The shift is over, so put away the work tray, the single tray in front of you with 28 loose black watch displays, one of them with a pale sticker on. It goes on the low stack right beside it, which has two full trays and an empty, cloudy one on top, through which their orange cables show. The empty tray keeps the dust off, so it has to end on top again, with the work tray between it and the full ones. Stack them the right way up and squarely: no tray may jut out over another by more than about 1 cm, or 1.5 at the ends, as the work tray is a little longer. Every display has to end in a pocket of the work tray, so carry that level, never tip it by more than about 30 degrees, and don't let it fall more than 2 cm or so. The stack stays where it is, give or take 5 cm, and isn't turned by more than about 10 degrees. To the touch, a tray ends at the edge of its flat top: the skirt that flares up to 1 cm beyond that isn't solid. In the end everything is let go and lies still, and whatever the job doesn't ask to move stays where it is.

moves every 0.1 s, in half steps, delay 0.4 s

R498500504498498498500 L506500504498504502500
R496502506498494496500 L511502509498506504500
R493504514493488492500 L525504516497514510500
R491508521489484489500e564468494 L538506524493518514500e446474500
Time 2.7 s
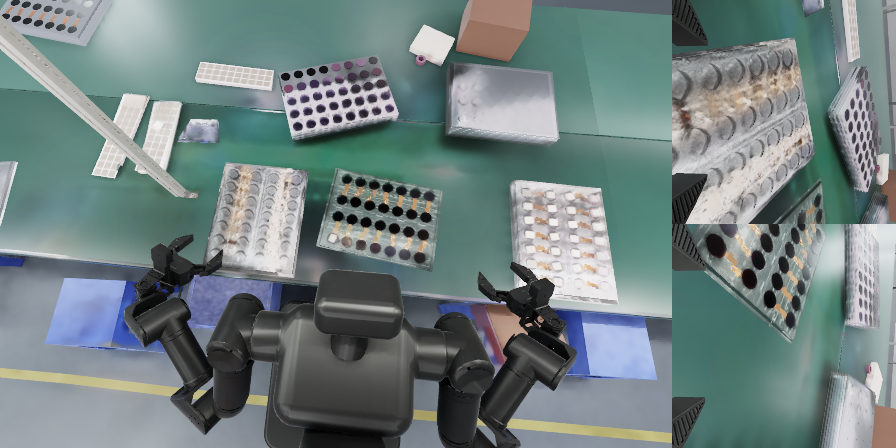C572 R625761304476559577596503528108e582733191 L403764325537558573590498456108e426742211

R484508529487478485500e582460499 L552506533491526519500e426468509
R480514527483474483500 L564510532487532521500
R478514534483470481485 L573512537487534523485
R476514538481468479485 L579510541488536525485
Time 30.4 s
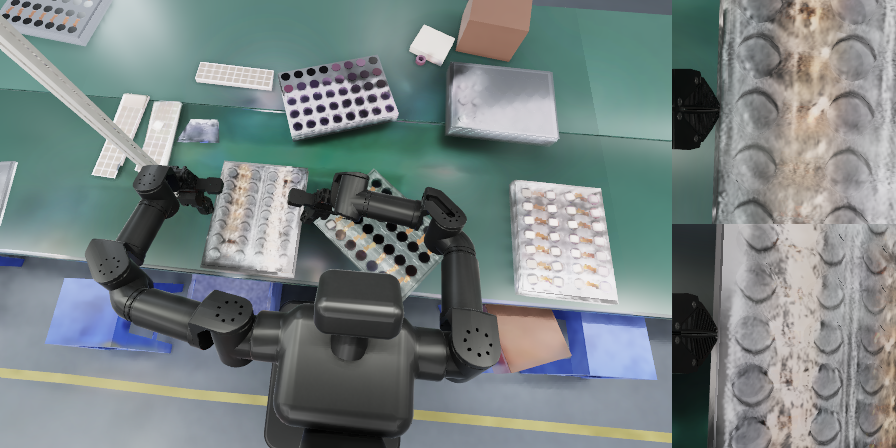C572 R473789352457590503507500600000e570704313 L388788359503600499494500400000e381697281

R471480492501496508500 L534498506500504494500
R469478492501496508500 L534498506500504494500
R469480492501496508500 L534496506501506492500
R469480492501496508500 L534496506501506492500
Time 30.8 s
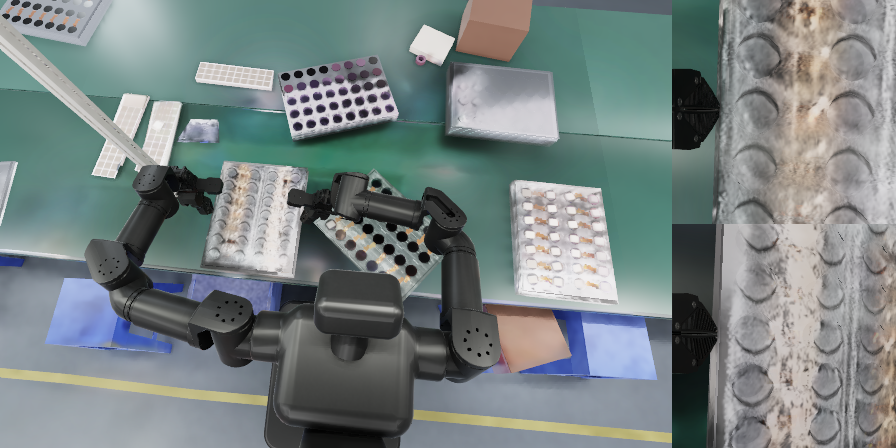C572 R473789352457590503507500600000e571704313 L388788359503600499493500400000e381696281

R469478492501496508500 L532496504499506492500
R469478492501496508500 L532498504500504494500
R469478492501496508500 L532498506502504494500
R469480492501496508500 L534496506501506492500
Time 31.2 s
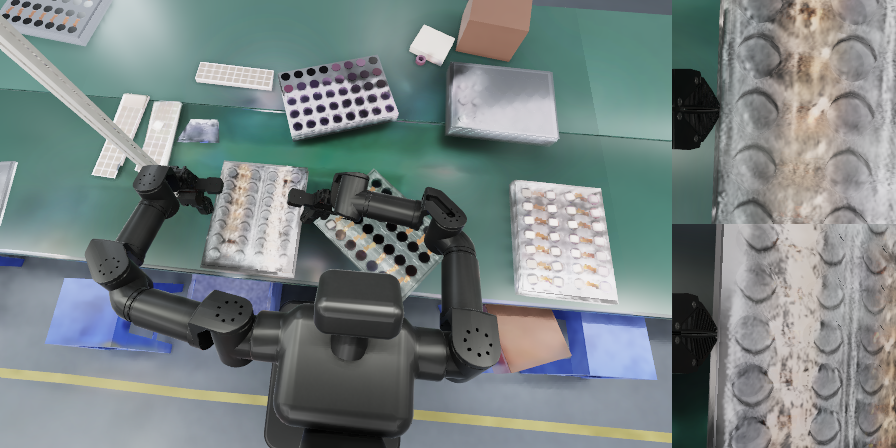C572 R473789352457590503507500600000e571704313 L388788359503600499494500400000e381696281

R469480492501496508500 L532498504499506492500
R469478492501496508500 L532498504500504494500
R469478492501496508500 L532498506500504494500
R469480492501496508500 L534498506499506492500
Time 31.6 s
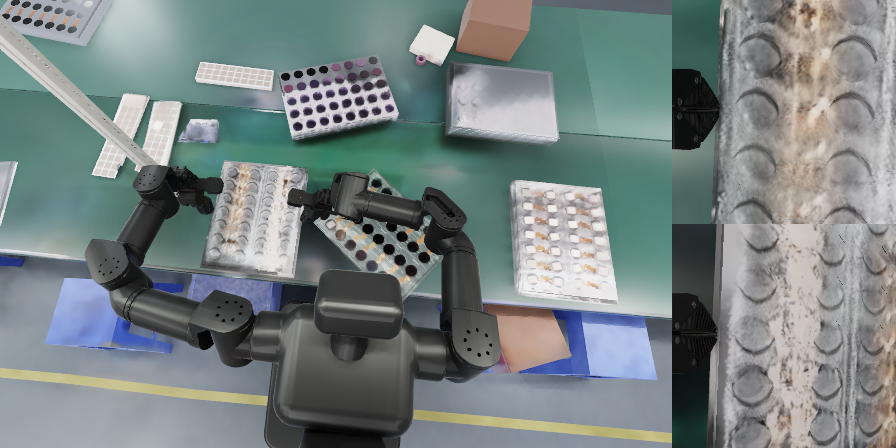C572 R473789352457590503507500600000e571704313 L388788359503600500494500400000e381696281

R470480494503496508500 L534496506501506492500
R470478494503496508500 L532496506502506494500
R469478492501496508500 L532496504500504494500
R469480490501496508500 L532498504500504494500
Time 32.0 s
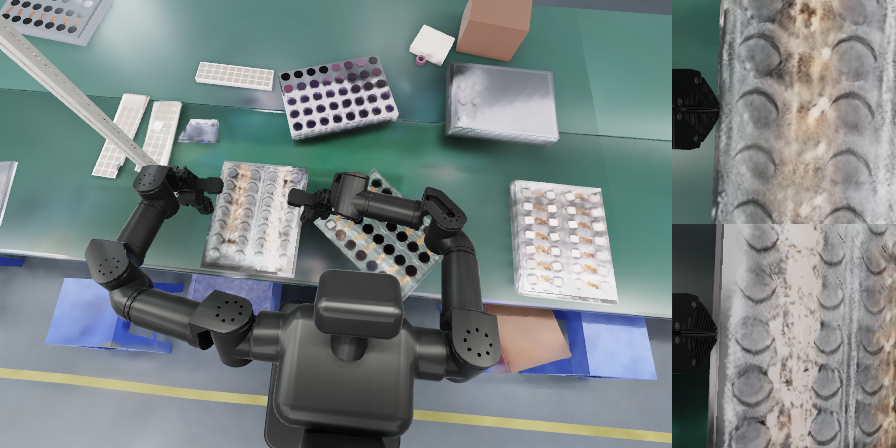C572 R473789352457590503507500600000e571704313 L388788359503600499494499400000e381696281

R469480492501496508500 L534498506499506492500
R469480492501496508500 L534498506501506492500
R469478492501496508500 L532496506502506494500
R469478492501496508500 L532496504500504494500
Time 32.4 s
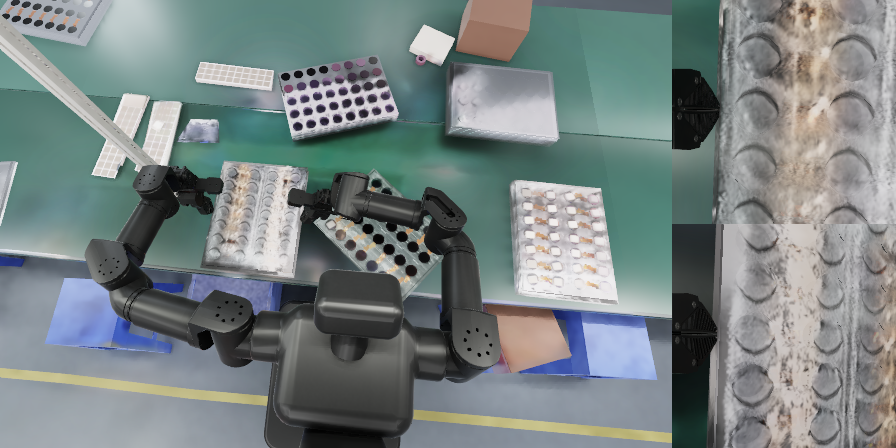C572 R473789352457590503507500600000e571704313 L388788359502600499494499400000e381696281

R469478492501496508500 L532498504500504494500
R469478492501496508500 L532498506501504492500
R469478492501496508500 L532498506501506492500
R469478492501496508500 L532496504499506492500
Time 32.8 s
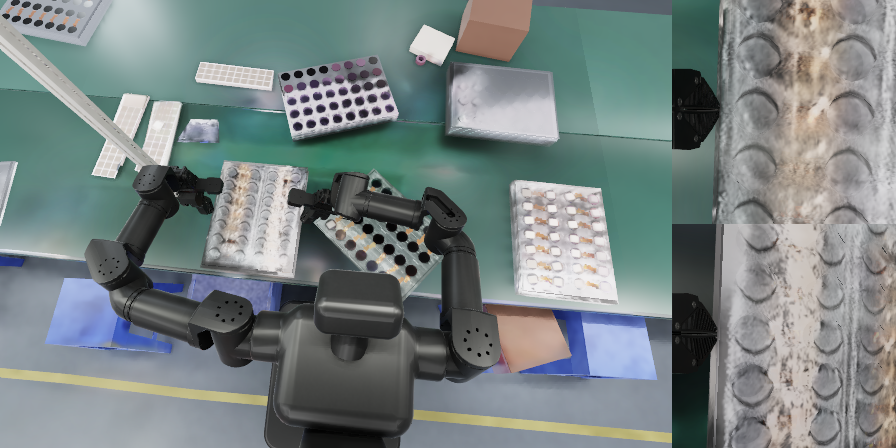C572 R473789352457590503507500600000e571704313 L388788359503600499494499400000e381696281

R469478492501496508500 L532498504500504494500
R470478494503496508500 L532498506500504494500
R470480494503496508500 L534496506499504492500
R469480492501496508500 L534496506499506492500
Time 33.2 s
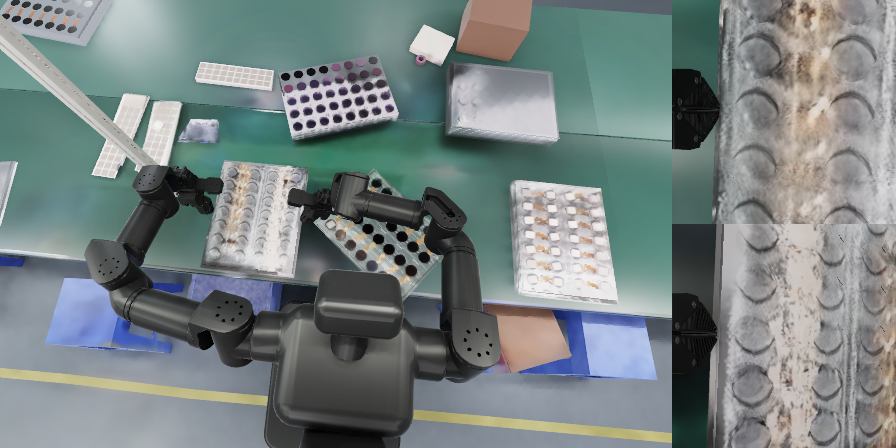C572 R473789352457590503507500600000e571704313 L388788359503600499493500400000e381696281

R471480492501496508500 L534496506501506492500
R469480492501496508500 L532496506502506494500
R469478492501496508500 L532496506502504494500
R469478492501496508500 L532498506500504494500
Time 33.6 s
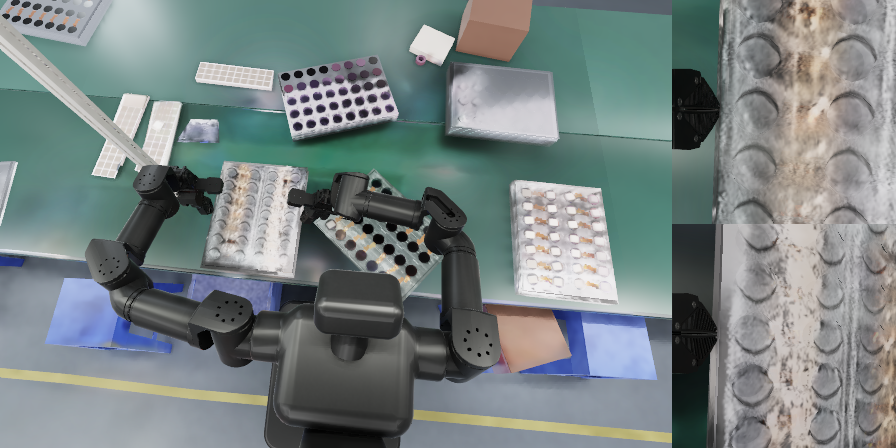C572 R473789352457590503507500600000e571704313 L388788359503600499494499400000e381696281

R469480492501496508500 L532498506499506492500
R469480492501496508500 L532498506501506492500
R469478492501496508500 L532496506502504494500
R469478492501496508500 L532496504500504494500
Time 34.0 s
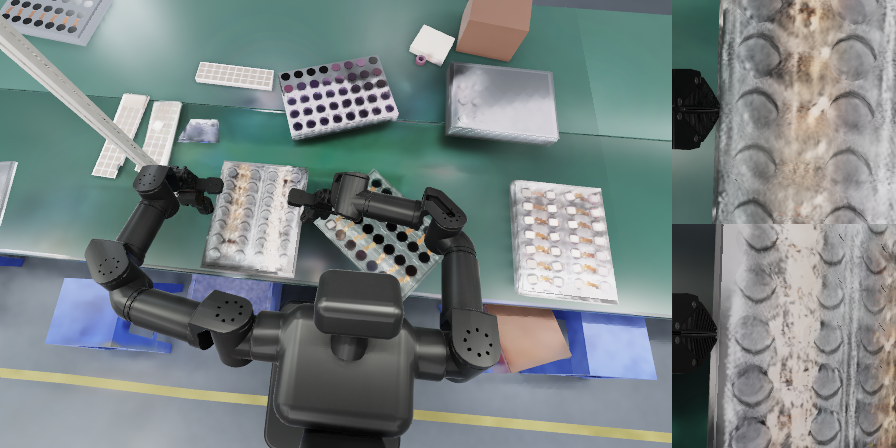C572 R473789352457590503507500600000e571704313 L388788359502600499494499400000e381696281

R469478492501496508500 L532498504499506492500
R469478492501496508500 L532498504499506492500
R469478492501496508500 L532496506502504494500
R469480492501496508500 L532496506502504494500
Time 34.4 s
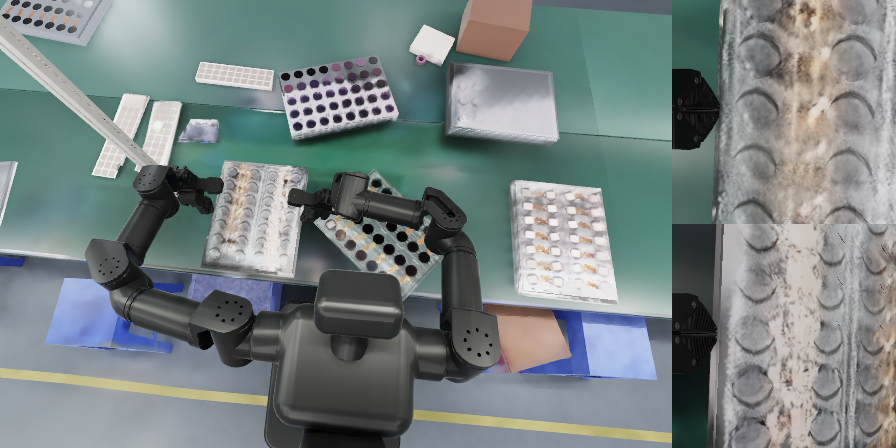C572 R473789352457590503507500600000e571704313 L388788359503600499494499400000e381696281

R469478492503496508500 L532498504499504492500
R469478492503496508500 L532498504499506492500
R469480492501496508500 L532498506500506494500
R471480492500498506500 L534498506502504494500
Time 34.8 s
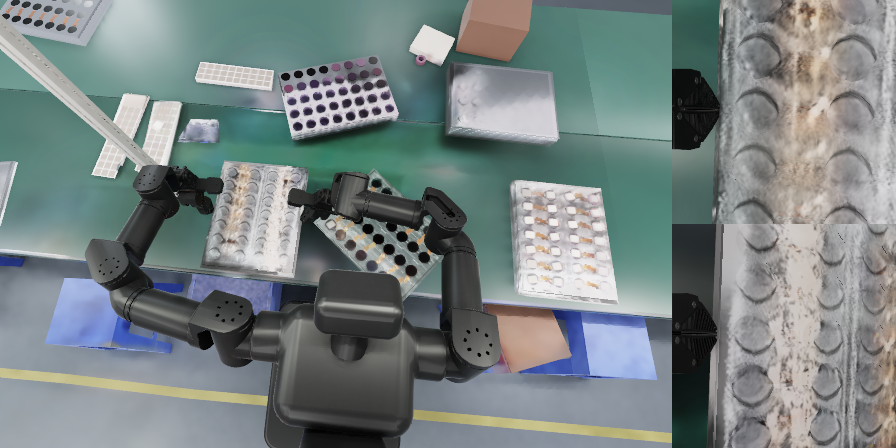C572 R473789352457590503507500600000e571704313 L388788359503600499494500400000e381696281

R471480492500498506500 L534498506502504494500
R469478490501496508500 L532496504499506492500
R469478490501496508500 L532498504499506492500
R469480492501496508500 L532498504500504494500
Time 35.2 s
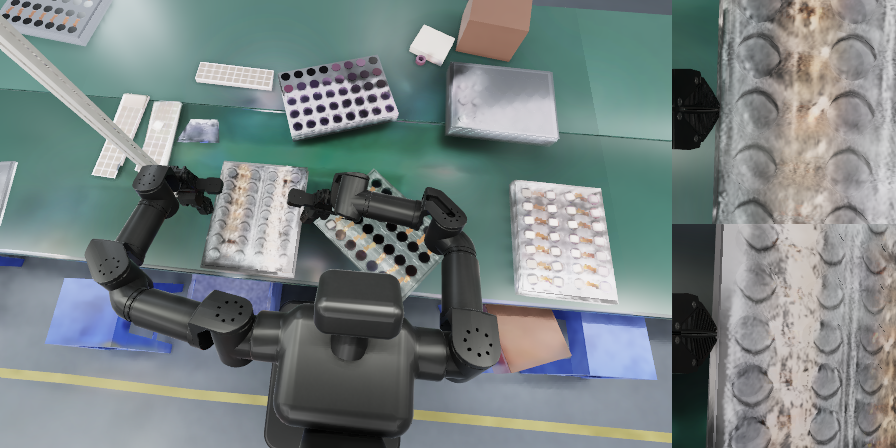C572 R473789352457590503507500600000e571704313 L389788359503600499494500400000e381696281

R469480492501496508500 L532498506500504494500
R469480492501496508500 L532498506501504492500
R469480492501496508500 L532498506501506492500
R469480492501496508500 L532496504499506492500
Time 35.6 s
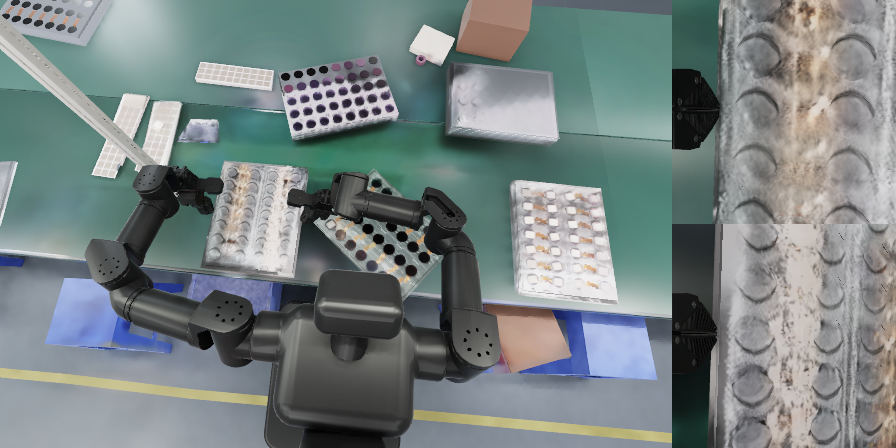C572 R473789352457590503507500600000e570704313 L388788359503600499494499400000e381696281

R469480492501496508500 L532496504500504494500
R469480492501496508500 L532498506500504494500
R469480492501496508500 L532496506502504494500
R469480492501496508500 L532496506501506492500
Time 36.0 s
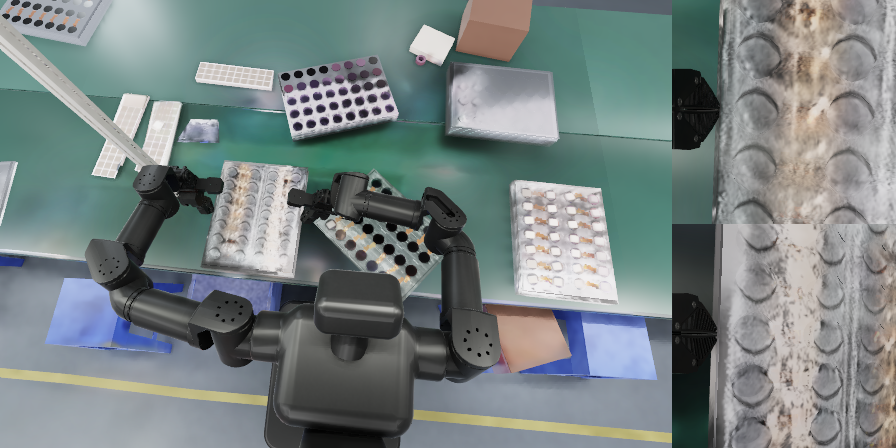C572 R473789352457590503507500600000e570704313 L389788359503600499493499400000e381696281

R469480492501496508500 L532498504499506492500
R469480492501496508500 L532498504500504494500
R469480492501496508500 L532498506502504494500
R469480492501496508500 L532496506501506492500
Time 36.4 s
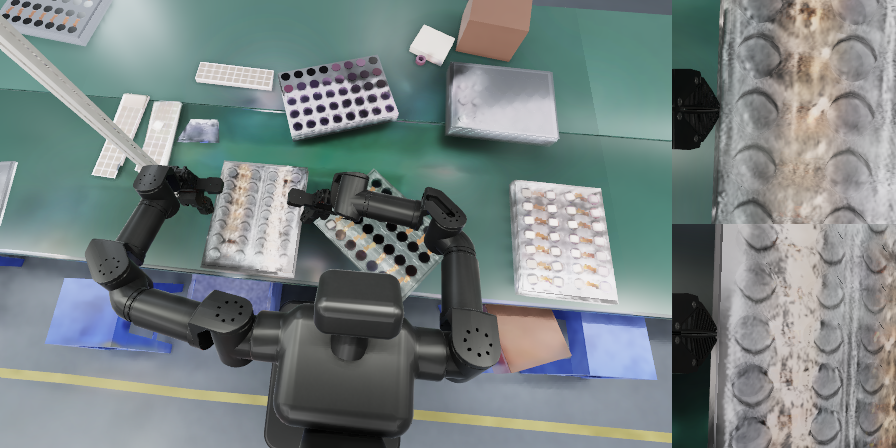C572 R473789352457590503507500600000e570704313 L389788359503600499493500400000e381696281

R469480492501496508500 L532498504499506492500
R469480492501496508500 L532498504500504494500
R469480492501496508500 L532498504500504494500
R469480492501496508500 L532498504500506494500
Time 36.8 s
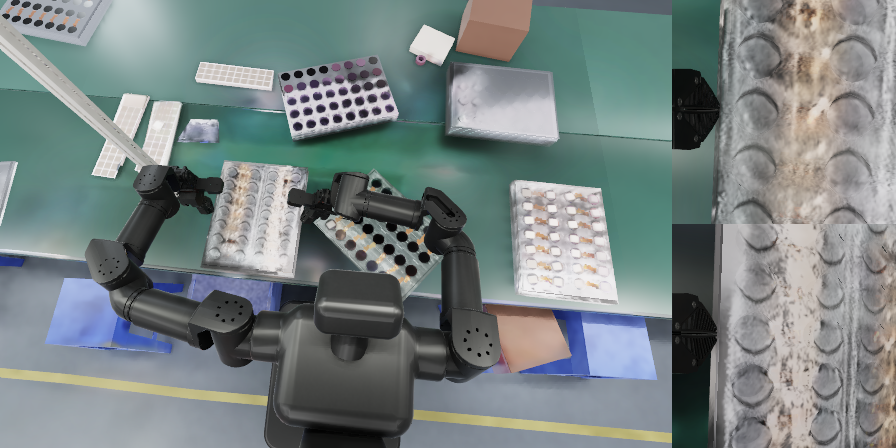C572 R473789352457590503507500600000e570704313 L389788359503600500493500400000e381696281

R469480492503496508500 L532498504499506492500
R469480492503496508500 L532498506501506492500
R469480492501496508500 L532496506502504494500
R471480492501496508500 L534496504500504494500
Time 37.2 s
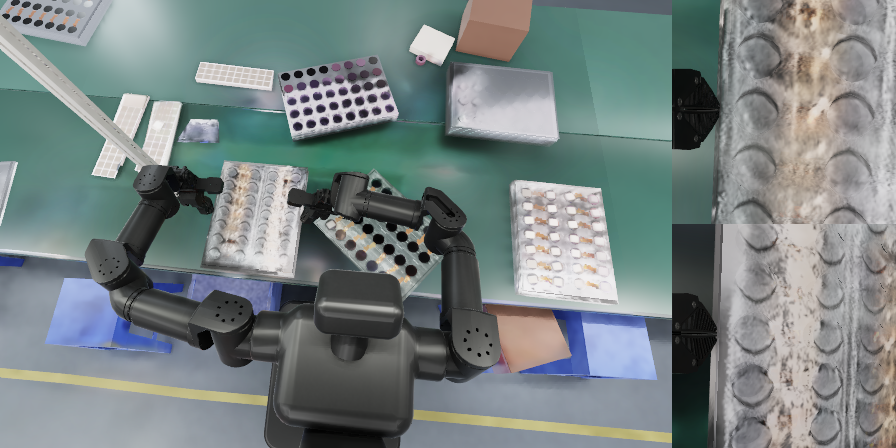C572 R473789352457590503507500600000e570704313 L388788359503600499494499400000e381696281

R471480492501496508500 L532498504499506492500
R469478492501496508500 L532498504499506492500
R469478492501496508500 L532498506500504494500
R469480492501496508500 L532498506500504494500
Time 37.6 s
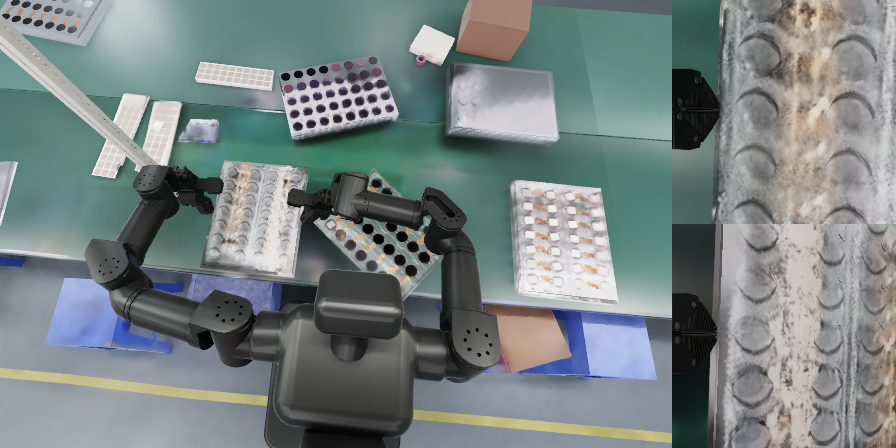C572 R473789352457590503507500600000e571705313 L388788359502600499494500400000e381696281

R470480494501496508500 L532496506502504494500
R470480494501496508500 L532496506501506492500
R469478492503496508500 L532496504501506492500
R469478492503496508500 L530498504500504494500
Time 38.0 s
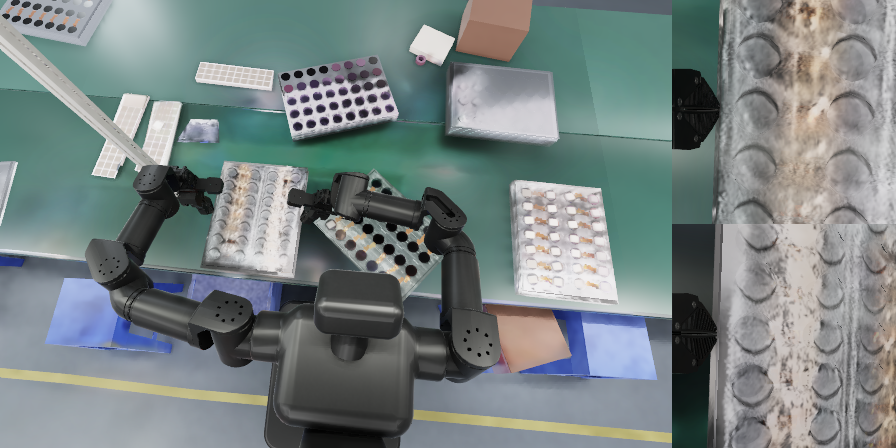C572 R473789352457590503507500600000e571705313 L388788359503600499494499400000e381696281

R469480490501496508500 L532498504500504494500
R471480492501496508500 L534498506499504492500
R471480492501496508500 L534498506499506492500
R482482495500494506500 L544496501501504492500
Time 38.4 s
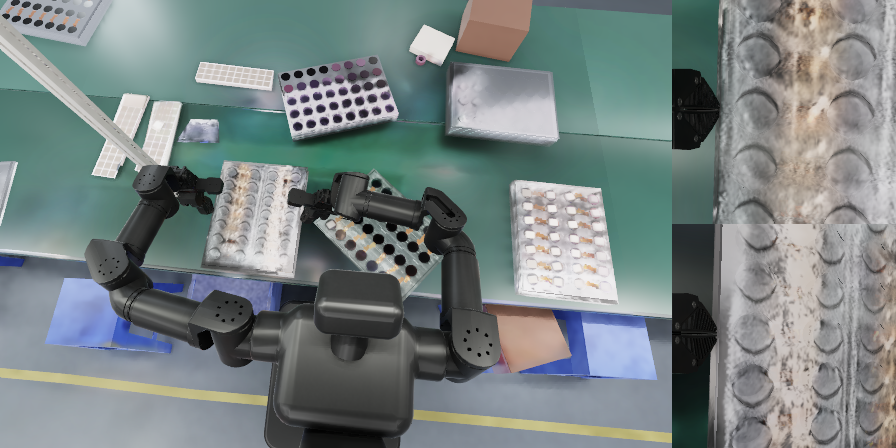C572 R473789352457590503507500600000e571705313 L388788359503600499494500400000e381696281

R492484499500492506500 L552494497502500494500
R514482503500486504500 L575492483500496494500
R534480504502482502500 L594492474499494492500
R555478510504480496500 L618496462499492492500
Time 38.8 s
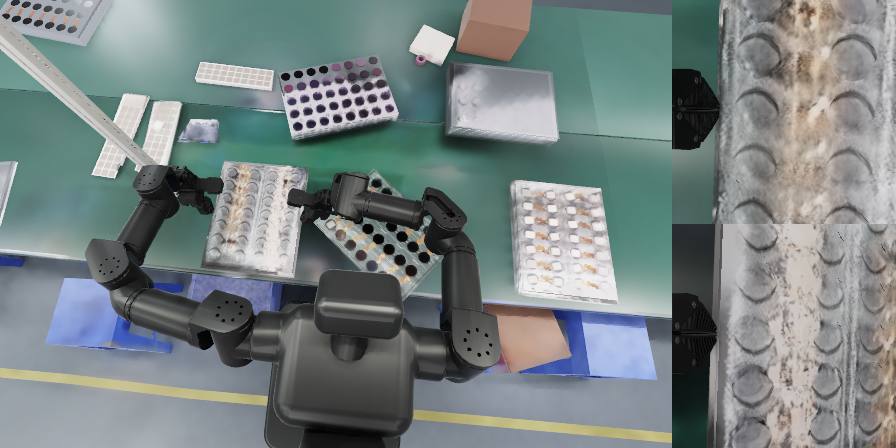C572 R473789352457590503506500600000e572704313 L389788359503600500494500400000e381696281

R567480508501476490500 L629498453497488492500
R575480511503474484500 L641496449497488490500
R577480513505472480500 L643496446499486490500
R575482511507472480500 L645496446501486482500
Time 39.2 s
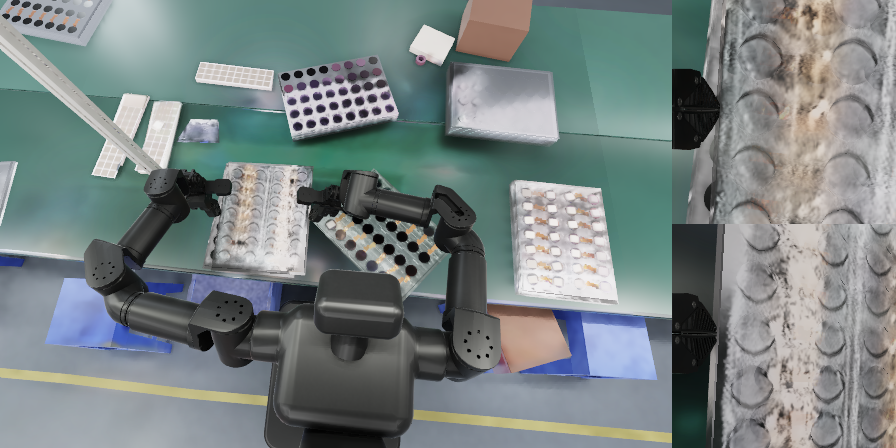C572 R485789354461592498497501600000e578699314 L400787355502600501504501400000e380695278

R575484509507472478500 L649494450502488474500
R566486504505472482500 L643490454506488470500
R560488502505472484500 L640488459510488469500
R554490496503472490500 L634486461510488471500e500514494
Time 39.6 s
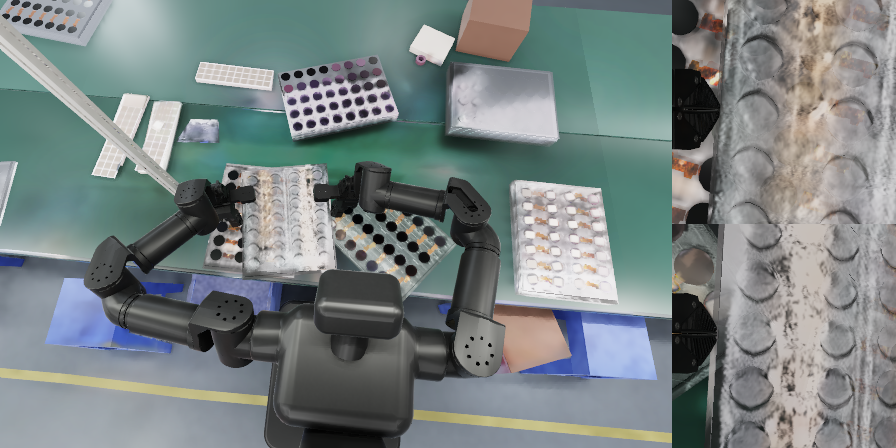C572 R507788358478598496482500598000e584690315 L423787345507600502520500402000e379694277

R550492495502474496500 L628486466510488473500e504522500
R546494493498476500500 L626486470509488477500
R539496489496476502500 L618484472505488484500
R534496492496480504500 L609482481505490490500
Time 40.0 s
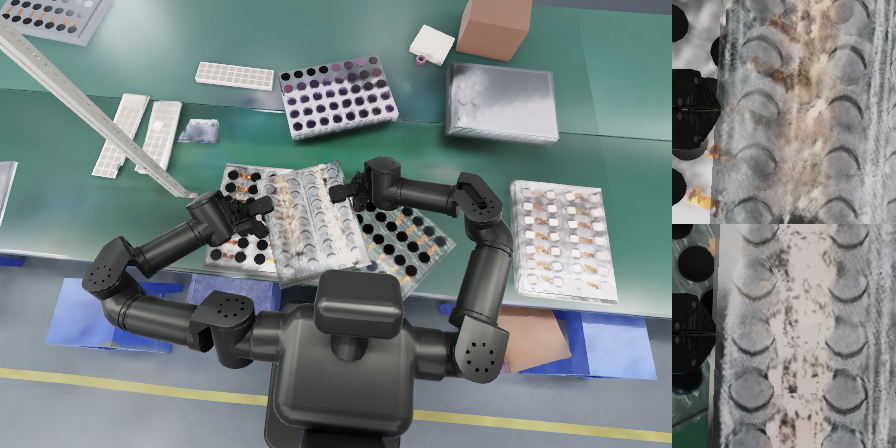C572 R526787362495600498467500594000e589683314 L445788336522597509534500406000e379696276

R527496490496482506500 L603480487505490492500
R521496491496482506500 L594480494504490496500
R519498489496482506500 L588482498502488498500
R517498489496484506500 L582482503500488500500
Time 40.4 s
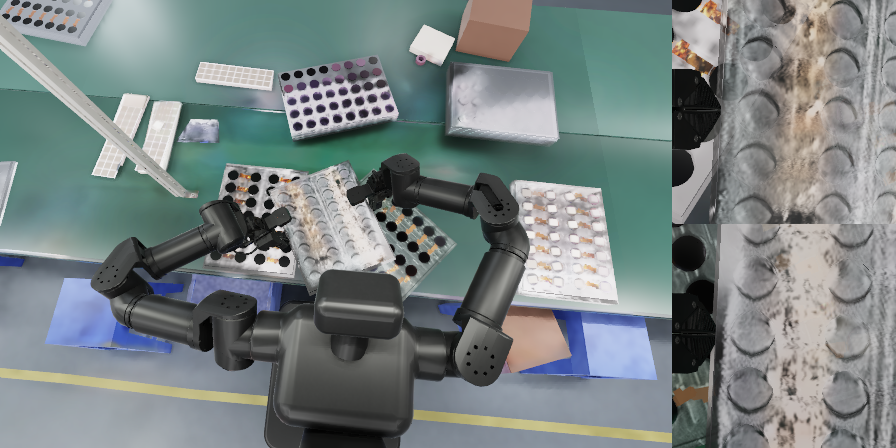C572 R541787364498600498456501590000e597680311 L463788328527595514545500411000e382703279

R515498487496484506500 L578482505500488502500
R515498487496484506500 L578486503498486504500
R517498487496482506500 L580488499494484506500e563508568
R521500489494480506500 L588488496493484511500e573500575
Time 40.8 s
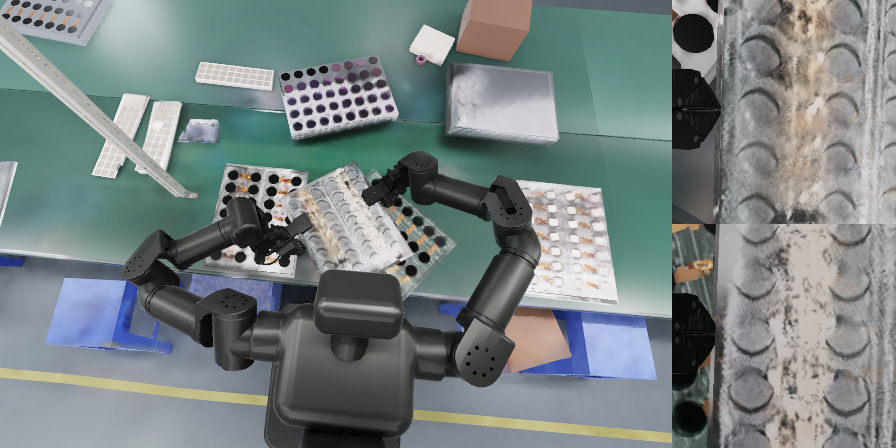C572 R551787366498600498448500586000e603679308 L477788322522597513552500414000e392714289

R525500488494480506500 L592488496495484512500
R533508488494480506500 L602494491495482512500
R537516486494478506500 L608500489493480513500e607498565
R533522482494480504500 L600504493497482508500e594490554
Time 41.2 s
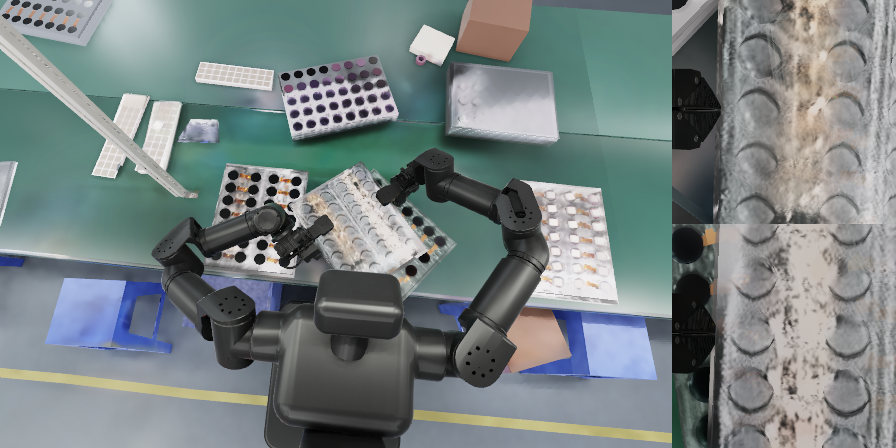C572 R561787368498600499441500581000e607680305 L491787318514599509559499420000e406720300

R525522482494482504500 L584506502502484504500
R507524482494484506500 L561508508502488502500
R493526480494488506500 L543508511502490500500e535484520
R478518477494492506500 L523502517504492498500e515478517
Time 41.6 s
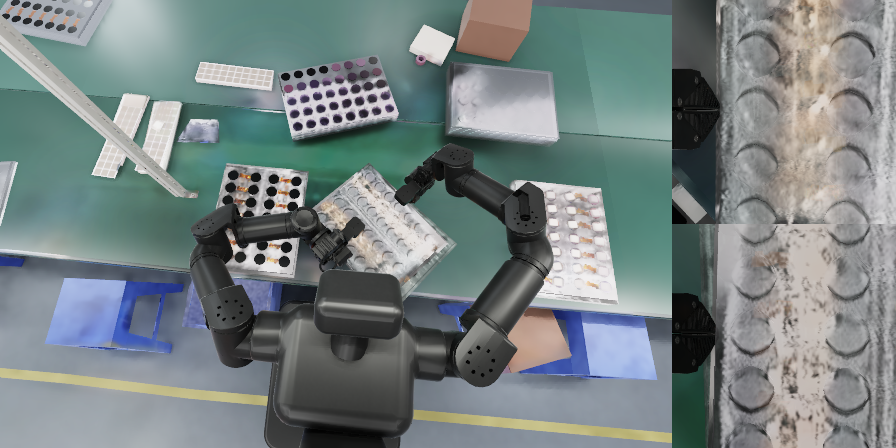C572 R574788370499600499432500573000e609681304 L511789312504600503568499427000e423722311

R475510480494494506500 L510494525508496497500
R473506480494494506500 L508490526508496497500
R471506480496496506500 L510490525506496498500
R471506480496496504500 L510490523506496498500
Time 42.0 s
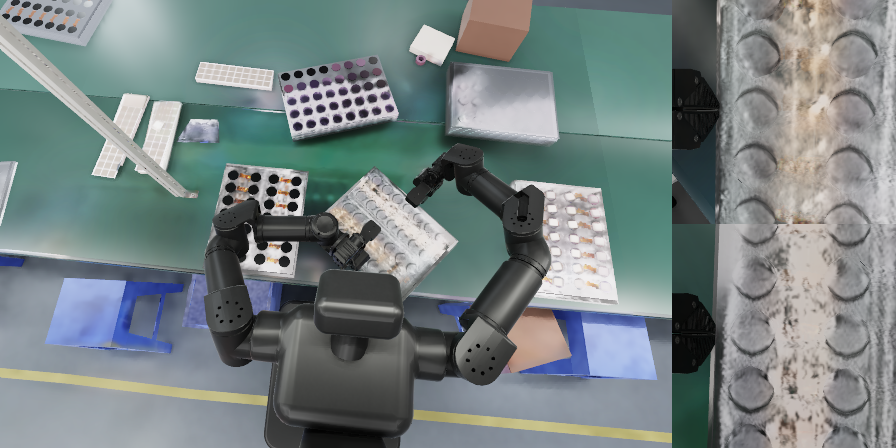C572 R579791370498600498428500570000e610683304 L519792309502600501572499430000e432722315

R471504480494494504500 L510490523506496498500
R469502480494494506500 L510490523506496498500
R469504482496494506500 L510490523506498498500
R469504480496494506500 L510490523506498498500
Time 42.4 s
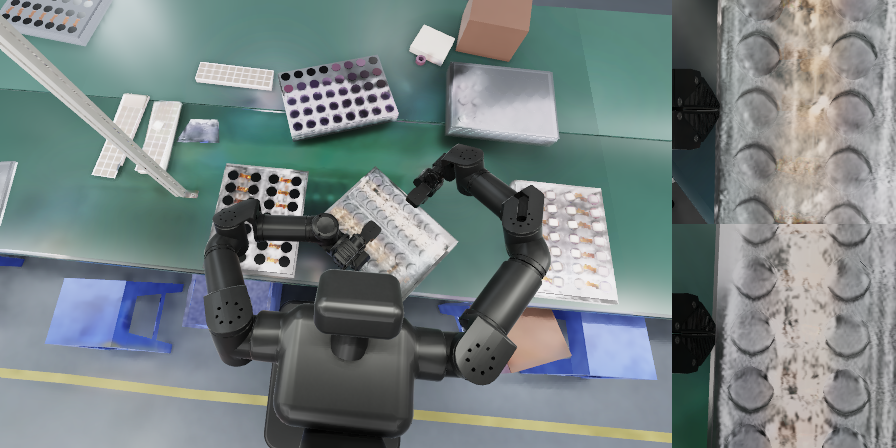C572 R579791370498600498429500570000e609684304 L519792309502600501572499430000e432721315

R471504480494494506500 L510490523506496498500
R471504480494494506500 L510490525506496498500
R471504480496494506500 L510490523506496498500
R471504480496494506500 L510490523506496498500
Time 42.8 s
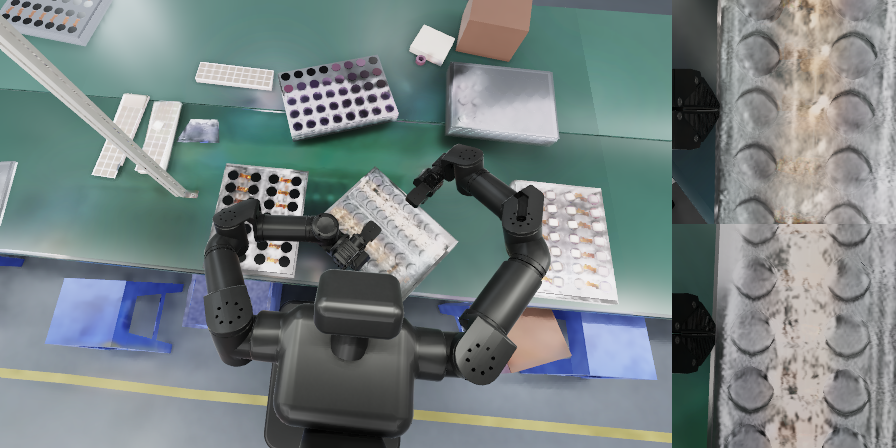C572 R579791370498600498429500570000e609684304 L519792309502600502571500430000e432721315

R471504480494494506500 L510490523506496498500
R469504482494494504500 L510490523506496498500
R469504482496496504500 L510490523506496498500
R471504480496496506500 L510490523506496498500
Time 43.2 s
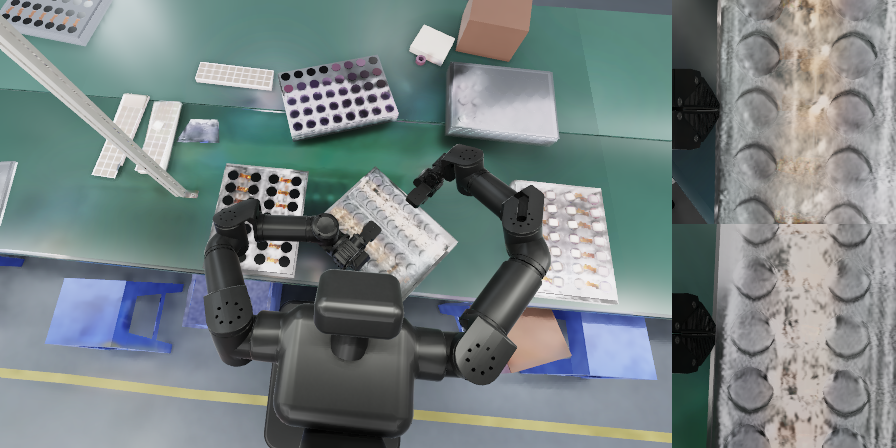C572 R579791370498600498428500570000e609684304 L519792309502600502571500430000e432721315

R471504480494494506500 L510490523506496498500
R471504480494494506500 L510490523506496498500
R471504480494494506500 L510490523504496498500
R471504480496494506500 L510490523504496498500
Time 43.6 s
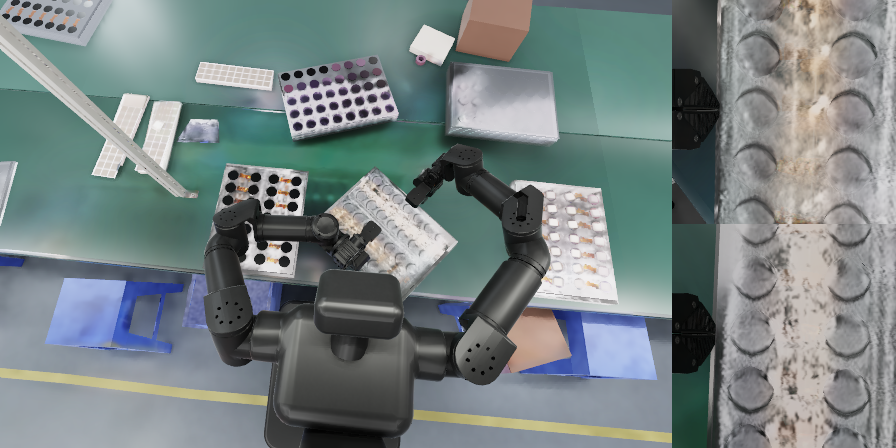C572 R579791370499600498429500570000e609684304 L519792309502600502572500430000e432721315

R471506480496494506500 L512488523506498498500
R471504480494494506500 L512488523506498498500
R471504480494496506500 L510490523506496498500
R469504480494496506500 L510490523506496498500
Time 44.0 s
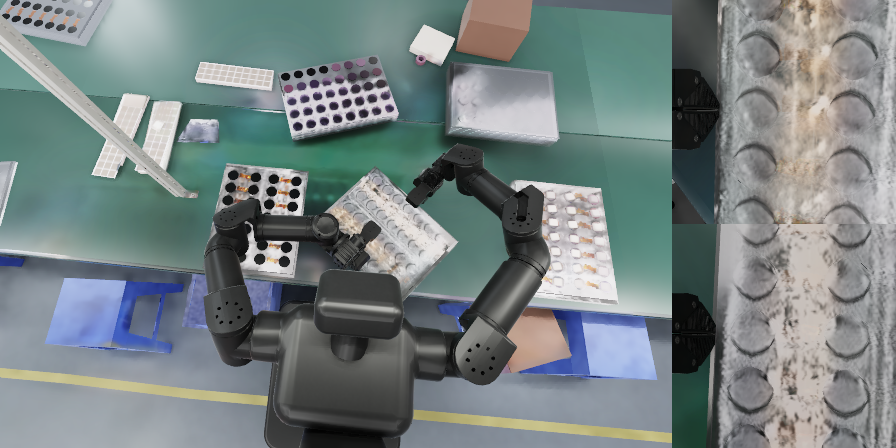C572 R579791370498600498428500570000e609684304 L519792309502600501572500430000e432721315

R469506480496494504500 L510490523506496498500
R469506480496494504500 L510490523506496498500
R469504480494494506500 L509490521506496498500
R469504480494494506500 L509490521506496498500
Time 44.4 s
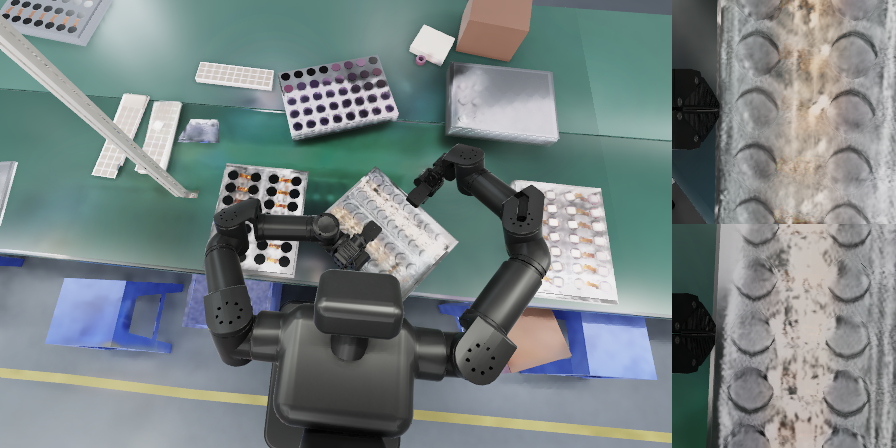C572 R580791370498600498429500570000e609684304 L519792309502600502571500430000e432721316

R469504480494494506500 L509490521506496498500
R469504480494494506500 L510490523504496498500
R470504478494494506500 L510492523504496498500
R471506480496494506500 L510490523506496496500
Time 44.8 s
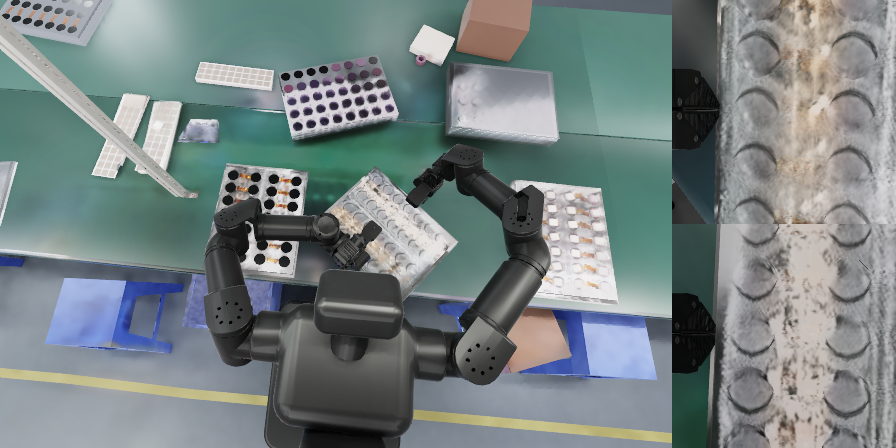C572 R580791370499600498428500570000e609684304 L519791309502600502571500430000e432721316

R469506480496494506500 L509490521506496496500
R469504480494496506500 L509490521506496498500
R471504480494496506500 L512490523506496498500
R471504480496494506500 L512490523506496498500
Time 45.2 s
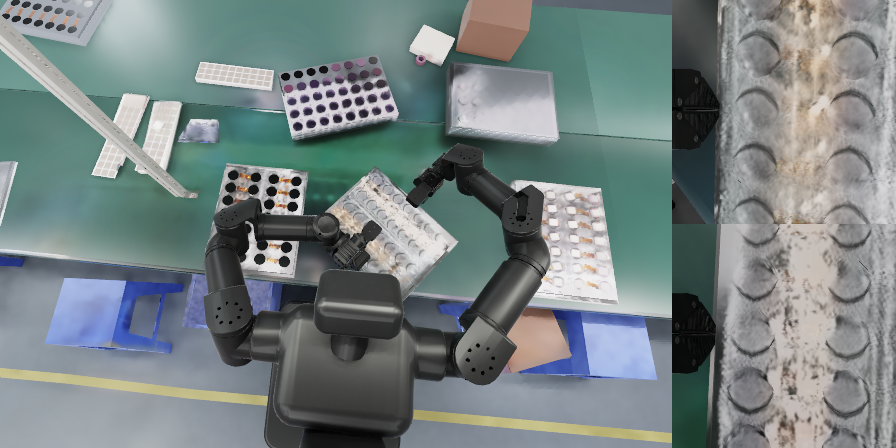C572 R580791370498600498428500570000e609684304 L519792309502600502572500430000e432721316

R469504480496494506500 L510490523504496498500
R469504480494494504500 L510490523504496498500
R469504480494494504500 L510490523506496498500
R469504482496496506500 L510490523506496496500
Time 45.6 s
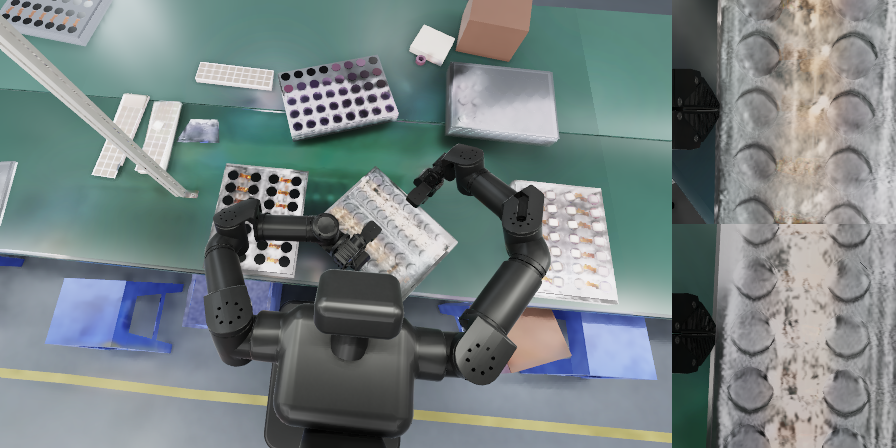C572 R580791370498600498428500570000e609684304 L519792309502600502571500430000e432721315

R469504482496496506500 L510490523506496496500
R469504480494494506500 L510490523506496498500
R471502480494494506500 L512488523506498498500
R471504480496494506500 L511488521506496498500
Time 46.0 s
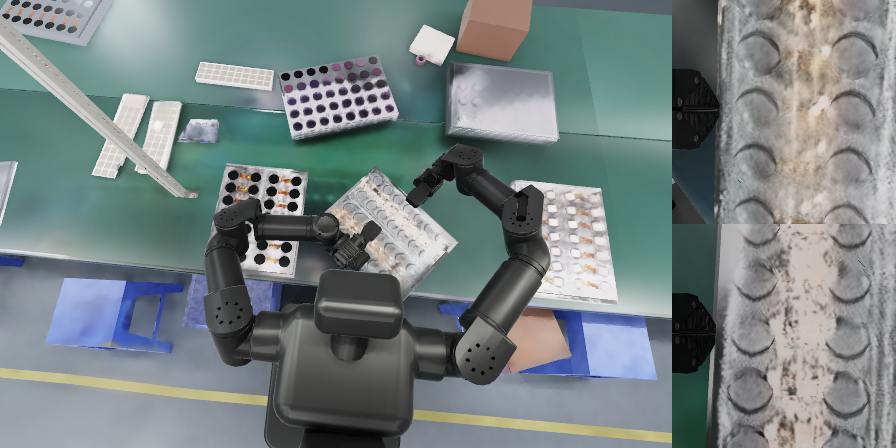C572 R579791370499600498428501570000e609684304 L519792309502600501572500430000e432721315

R469504480496494506500 L510490523506496498500
R469504480494494506500 L511490521504496498500
R469504480494494506500 L511490521504496498500
R469504480494494506500 L509490521506496496500
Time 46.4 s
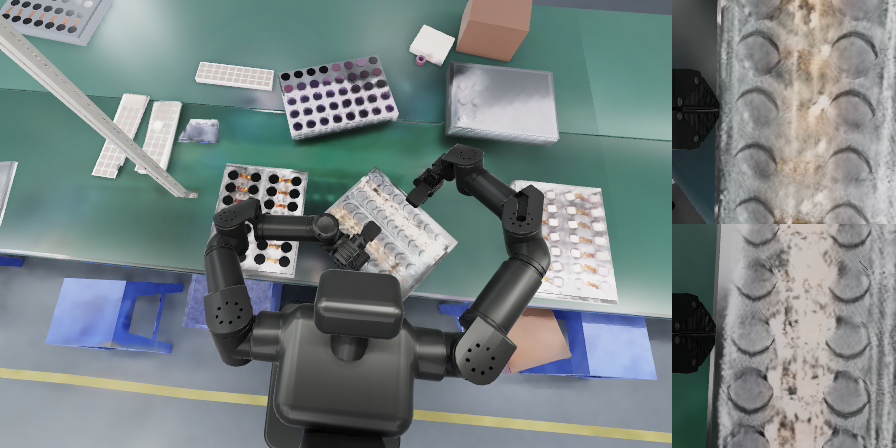C572 R580791370498600498428500570000e609684304 L519792309502600502571500430000e432721315

R469504480494496506500 L510490523506496496500
R469504480496496506500 L510490523506496498500
R471504480496494506500 L510490523506496498500
R471504480494494506500 L512490523504496498500
